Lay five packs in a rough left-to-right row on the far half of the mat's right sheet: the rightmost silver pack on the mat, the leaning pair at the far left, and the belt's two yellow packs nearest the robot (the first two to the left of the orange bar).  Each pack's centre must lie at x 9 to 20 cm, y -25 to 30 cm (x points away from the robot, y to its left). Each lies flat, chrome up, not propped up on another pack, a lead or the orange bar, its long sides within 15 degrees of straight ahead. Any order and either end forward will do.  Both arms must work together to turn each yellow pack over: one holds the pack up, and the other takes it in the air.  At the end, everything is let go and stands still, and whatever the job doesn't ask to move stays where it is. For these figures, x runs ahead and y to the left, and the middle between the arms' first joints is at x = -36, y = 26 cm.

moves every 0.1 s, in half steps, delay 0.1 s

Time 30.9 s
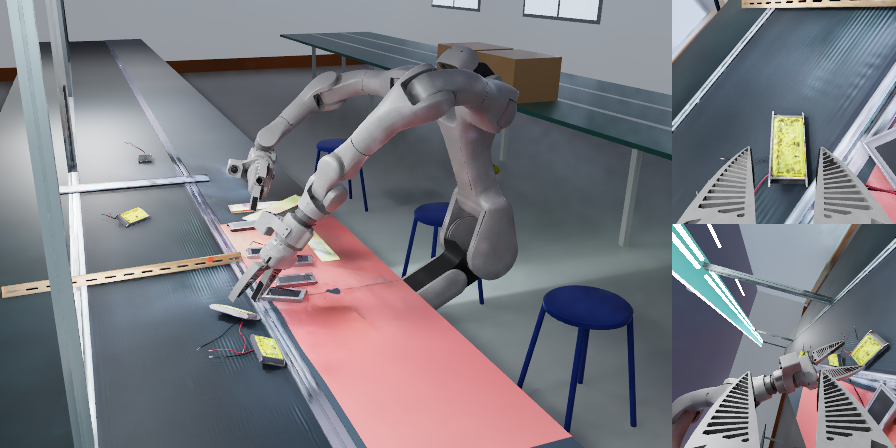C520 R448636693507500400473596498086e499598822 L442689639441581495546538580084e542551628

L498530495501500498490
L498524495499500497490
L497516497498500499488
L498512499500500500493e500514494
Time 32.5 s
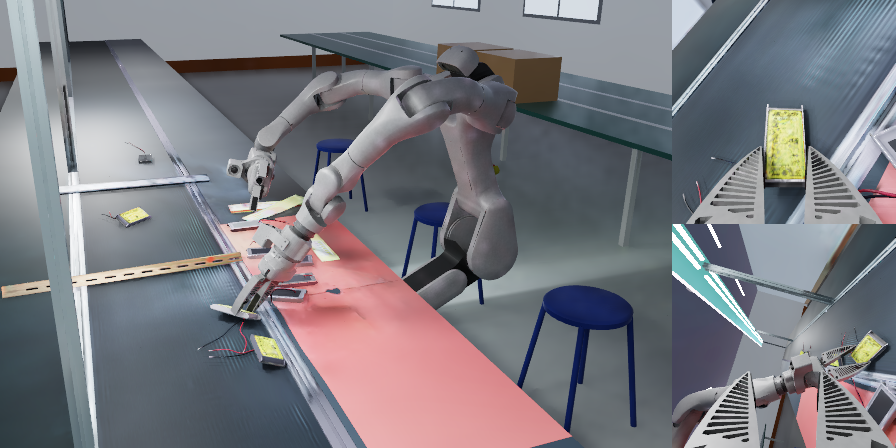C520 R448636693507500400473596498086e499598822 L441694638441581495546539580055e541556627

L503484503
L502472505
L504448508
L507430511
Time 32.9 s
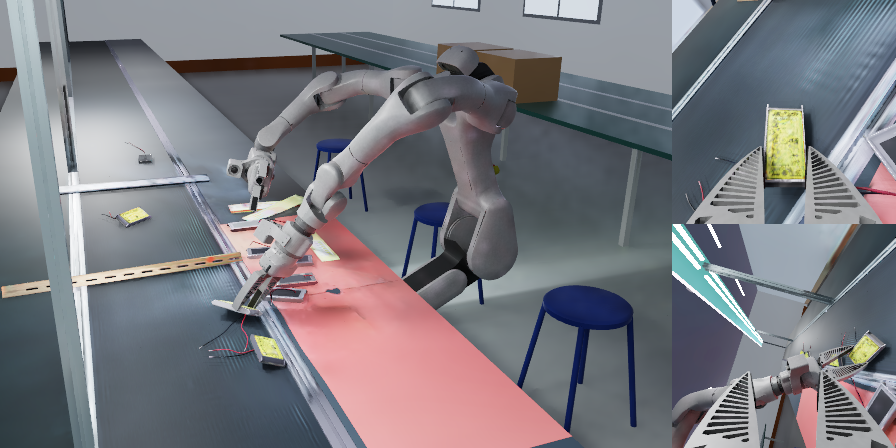C520 R448636693507500400473596498086e499598822 L442691639442581495546538580055e542554627

L500446506
L494476500
L497494497
L499496497
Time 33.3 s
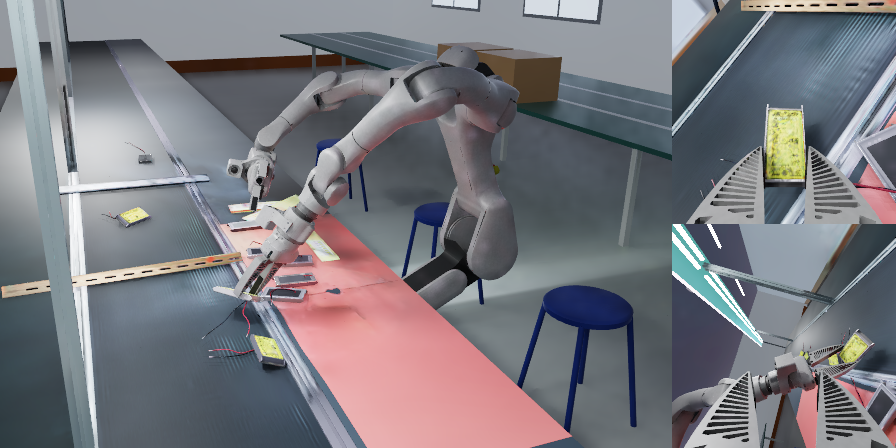C520 R448635693507500400473596498086e499598822 L443683640441581495546539580055e546547626

L498496499
L498498499
L498498499
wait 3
L499474502511500498490
L501452504522498497490
L494438498532496501490
L496440499537494503490
L496442494539494504490
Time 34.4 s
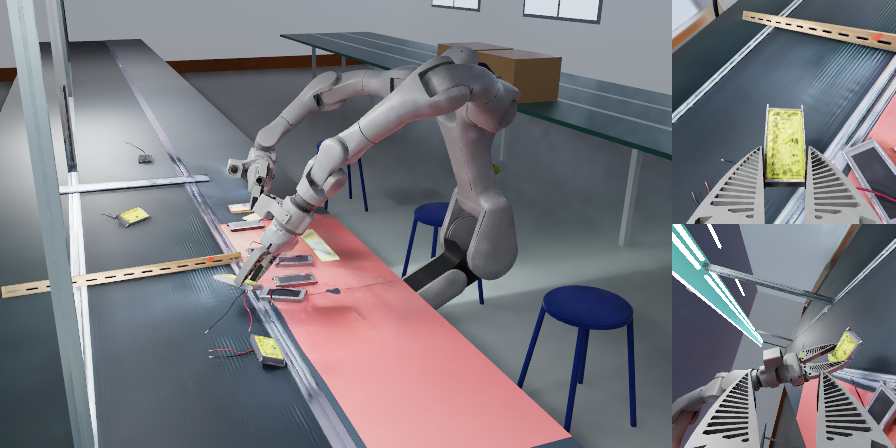C520 R448635693507500400473596498086e499598822 L443674642442581512546520587055e553545621

L497444497540494502490
L498444495538494501490
L497444497538496501490e540522466
L496442501540496502490e535526468
